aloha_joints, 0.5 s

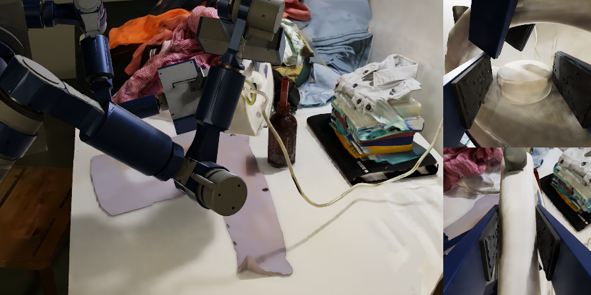R joints -42 86 76 -104 43 101 -8, 525 -70 339, 47 59 -65, 75 -66 -6, 26. L joints 2 111 45 -82 5 96 -113, 517 -71 304, 95 -24 19, -16 -92 -36, 51. Camera -62 -1105 842, 39 77 -51, 89 -45 0
[0.041, 1.936, 0.790, -1.423, 0.083, 1.672, -1.967, 0.60, -0.732, 1.500, 1.331, -1.810, 0.749, 1.756, -0.144, 0.30]

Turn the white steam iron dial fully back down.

[0.040, 1.937, 0.790, -1.425, 0.082, 1.668, -1.971, 0.49, -0.732, 1.500, 1.331, -1.810, 0.750, 1.755, -0.141, 0.17]
